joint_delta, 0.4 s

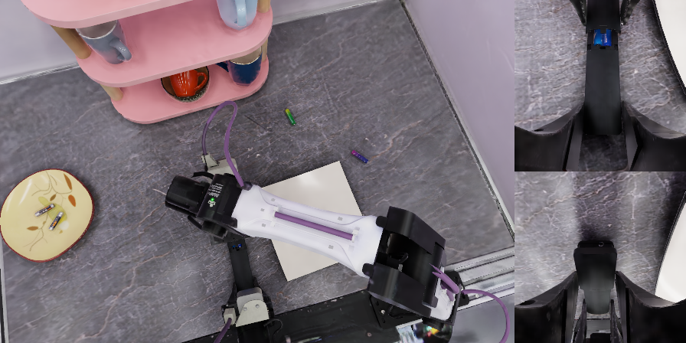R joints 53 125 101 -63 5 56, 233 38 40, 10 0 -99, -4 -100 0, 37. L joints -95 105 45 -35 -69 -96, 123 43 20, 93 -4 -37, -4 -100 1, 38. Camera 155 13 746, 27 -8 -96, -26 -97 1

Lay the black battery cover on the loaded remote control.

R502511481525500501463 L500500500500500500462
